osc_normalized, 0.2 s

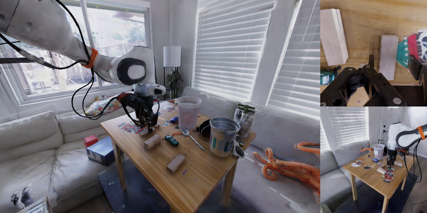R 519 42 28, -2 0 -100, 2 100 0, 55. Camera 201 -384 356, 64 66 -38, 71 -70 -2

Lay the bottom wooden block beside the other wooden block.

[0.004, 0.000, -0.024, -0.006, 0.006, -0.014, -0.26]
